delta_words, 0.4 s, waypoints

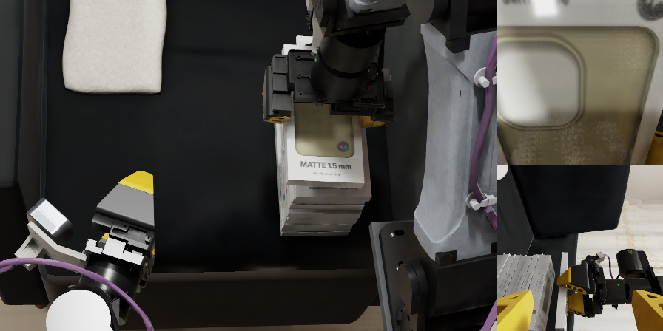R -13 1009 379, 28 1 96, -1 -100 1, 66. L 186 1050 500, -2 100 -5, 100 2 1, 85. Camera 1229, 9 92 38, 100 -10 0

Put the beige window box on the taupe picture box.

R tipaway 0 open 1 L right 14 down 19 away 5 tipaway 2 ccw 1 tipright 2 close 10
